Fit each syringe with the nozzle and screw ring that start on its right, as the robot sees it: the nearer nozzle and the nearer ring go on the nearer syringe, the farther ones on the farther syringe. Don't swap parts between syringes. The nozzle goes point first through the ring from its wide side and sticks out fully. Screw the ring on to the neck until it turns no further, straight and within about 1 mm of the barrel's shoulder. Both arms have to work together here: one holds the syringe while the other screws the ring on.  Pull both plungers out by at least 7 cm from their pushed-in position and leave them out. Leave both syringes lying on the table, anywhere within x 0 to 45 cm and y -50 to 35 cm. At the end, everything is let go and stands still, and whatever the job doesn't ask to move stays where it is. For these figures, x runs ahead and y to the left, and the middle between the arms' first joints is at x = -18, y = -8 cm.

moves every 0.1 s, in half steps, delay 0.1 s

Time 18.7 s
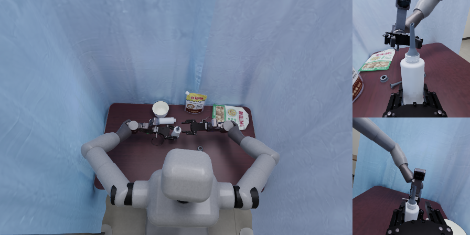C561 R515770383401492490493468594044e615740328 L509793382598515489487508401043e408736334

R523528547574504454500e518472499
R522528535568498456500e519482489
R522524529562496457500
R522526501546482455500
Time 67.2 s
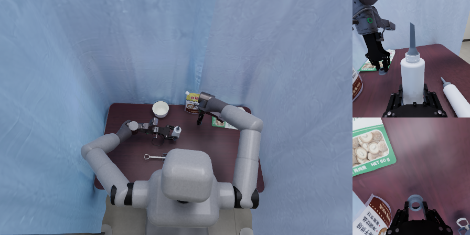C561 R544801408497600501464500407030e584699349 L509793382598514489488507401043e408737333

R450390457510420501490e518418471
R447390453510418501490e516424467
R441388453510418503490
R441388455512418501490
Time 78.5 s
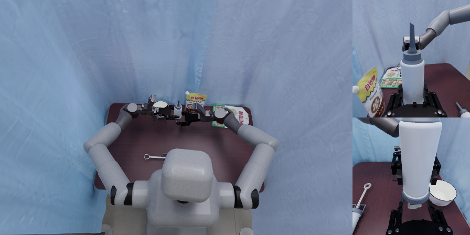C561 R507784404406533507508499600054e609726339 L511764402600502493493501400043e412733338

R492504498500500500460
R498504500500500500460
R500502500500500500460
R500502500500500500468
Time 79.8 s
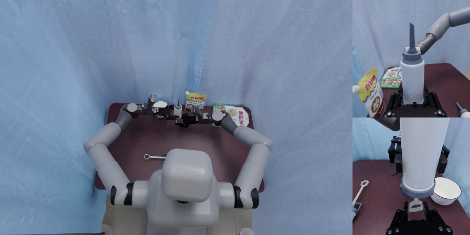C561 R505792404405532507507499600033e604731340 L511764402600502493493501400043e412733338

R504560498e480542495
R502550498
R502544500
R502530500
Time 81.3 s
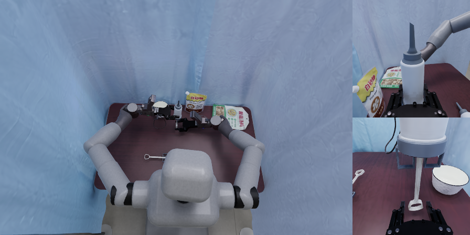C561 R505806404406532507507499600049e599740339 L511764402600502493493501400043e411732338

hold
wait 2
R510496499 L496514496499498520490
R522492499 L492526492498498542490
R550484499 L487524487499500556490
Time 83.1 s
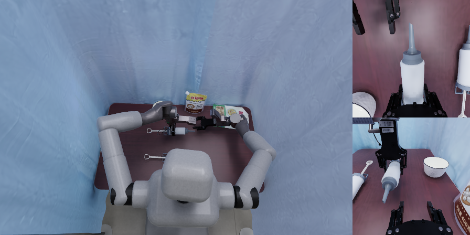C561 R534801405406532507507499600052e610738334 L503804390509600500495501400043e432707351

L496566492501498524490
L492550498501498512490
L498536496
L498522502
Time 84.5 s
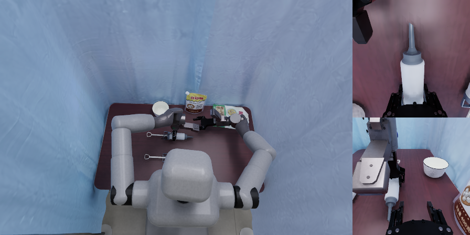C561 R534801405406532507507499600052e610738334 L503818388494600500497500400043e444712354

L498500500500500500520
L500500500500500500518
hold
hold
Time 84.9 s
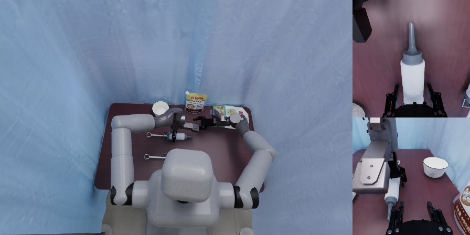C561 R534801405406532507507499600052e610738334 L502818388493600500497500400062e445712354

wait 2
L502490500
L502480500
L504454500
L504434500500500498500
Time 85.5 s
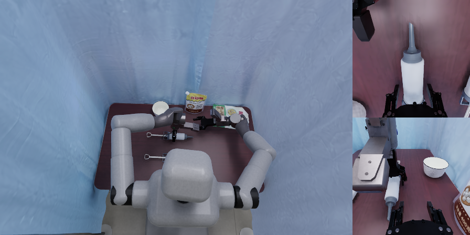C561 R534801405406532507507499600052e610738334 L502815388493600500497500400062e444710354

L504424504502500494500
L500424504501500490500
L498442502501500490500
L498460502500500492500e483464491
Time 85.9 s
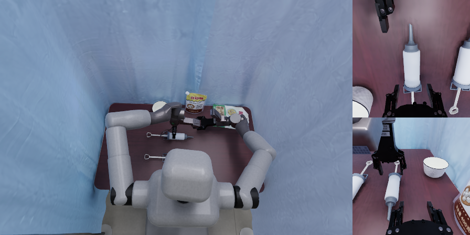C561 R534801405406532507507499600052e610738334 L503802388498600500497500400062e440702352

L500482498e498476496
L496494504
hold
hold
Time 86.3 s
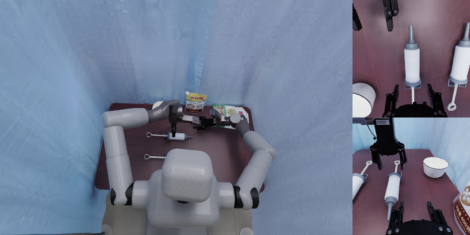C561 R534801405406532507507499600052e610738334 L503798388501600500498500400062e438698351

hold
hold
hold
hold
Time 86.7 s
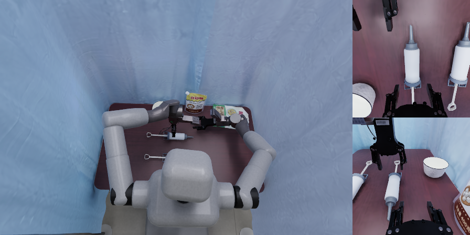C561 R534801405406532507507499600052e610738334 L503798388501600500497500400062e438698351

hold
hold
hold
hold
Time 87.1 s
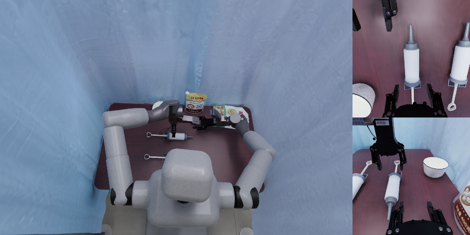C561 R534801405406532507507499600052e610738334 L503798388501600500497500400062e438699351

hold
hold
hold
hold
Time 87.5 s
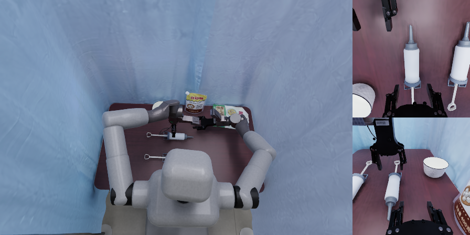C561 R534801405406532507507499600052e610738334 L503798388500600500497500400062e438699351

done
